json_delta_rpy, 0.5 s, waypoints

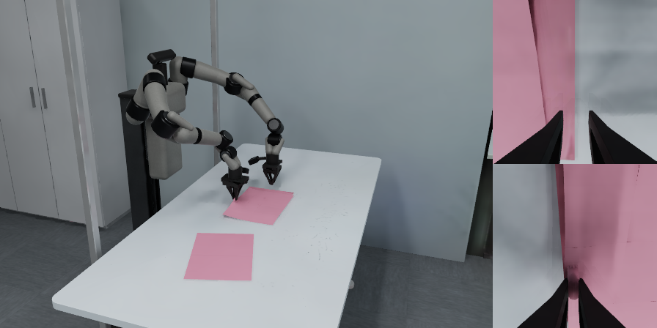R 364 -102 38, 0 0 -100, 100 -3 0, 8. L 461 109 42, 0 1 -100, 1 100 1, 22. Camera 996 -1719 819, -32 88 -34, 94 34 0

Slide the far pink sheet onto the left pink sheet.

{"right": {"position": {"x": -3.9, "y": 27.4, "z": -7.4}, "rotation": {"roll": 0.3, "pitch": -0.5, "yaw": 0.4}, "grip": 0.00}, "left": {"position": {"x": 1.7, "y": 100.8, "z": 65.5}, "rotation": {"roll": 0.3, "pitch": -0.2, "yaw": 0.4}, "grip": 0.26}}
